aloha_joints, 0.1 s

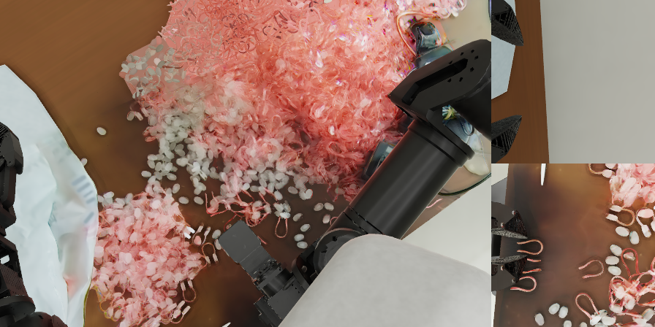R joints -53 -29 115 -117 -126 -10 -73, 145 -24 15, 0 0 -100, 10 -99 0, 23. L joints -2 9 1 -119 10 43 -5, 590 218 268, 94 -16 -29, -16 -99 2, 92. Camera 186 20 1069, 17 -12 -98, -57 -82 0
[-0.031, 0.155, 0.025, -2.079, 0.174, 0.752, -0.094, 1.00, -0.918, -0.499, 2.009, -2.046, -2.191, -0.178, -1.277, 0.25]

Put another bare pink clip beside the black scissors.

[-0.031, 0.155, 0.025, -2.079, 0.174, 0.752, -0.094, 1.00, -0.917, -0.496, 2.011, -2.047, -2.190, -0.176, -1.275, 0.33]
